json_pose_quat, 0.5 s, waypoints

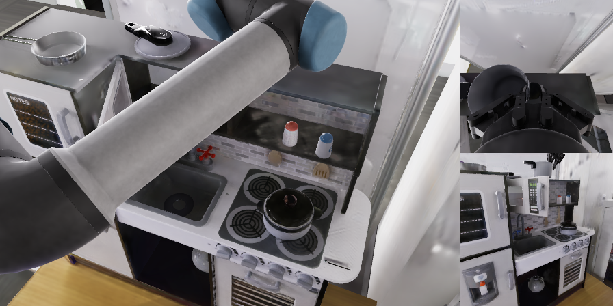R 795 -203 450, 53 -1 -85, -2 -100 0, 28. Camera 66 -355 850, 67 25 -70, 35 -94 0
{"arm": {"position": [0.795, -0.203, 0.450], "rotation": [0.002, 0.962, -0.010, 0.273], "gripper": 0.028}}

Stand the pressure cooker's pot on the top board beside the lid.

{"arm": {"position": [0.798, -0.205, 0.444], "gripper": 0.000}}
